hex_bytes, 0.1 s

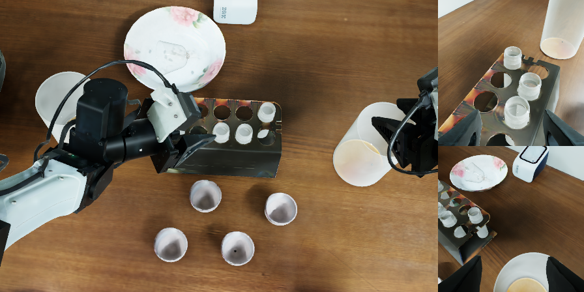R 279 627 312, -54 50 68, 80 4 60, 48. L 3 719 330, 84 39 37, 41 -1 -91, 47. Camera 856, 4 92 38, 100 -4 0

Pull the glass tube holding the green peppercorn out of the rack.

80080080080080080080D8097F781A81380A80C88A
